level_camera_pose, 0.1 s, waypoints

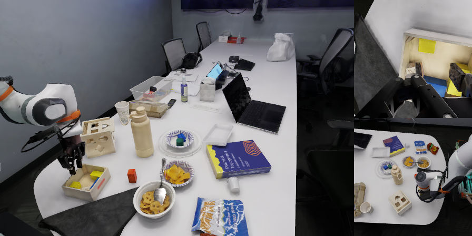R -434 573 557, -3 97 -24, 11 24 96, 43. Camera 677, -2 53 85, 100 4 0
R392643389497597476511524596043

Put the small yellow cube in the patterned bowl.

R390643388496596474514526596044
